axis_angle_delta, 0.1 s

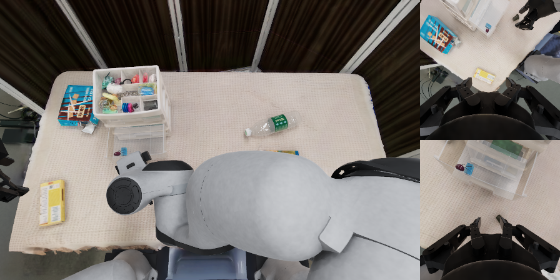R 292 177 98, 27 8 -96, 47 -88 6, 49. L 256 457 305, -1 -1 -100, -77 -64 1, 85. Camera 153 -14 844, 35 1 -94, 1 -100 0

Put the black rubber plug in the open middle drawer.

right position: -0.3 -1.2 0.1; rotation: -0.26 0.45 0.85 7.5; gripper: 4.9
left rotation: -0.45 -0.64 0.63 0.1
